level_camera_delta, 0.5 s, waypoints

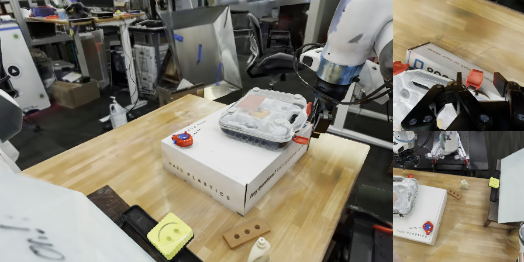R 317 347 608, 2 97 25, -32 25 -91, 50. Camera 538, -1 50 87, 100 3 0

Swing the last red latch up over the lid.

R502516506484523532499
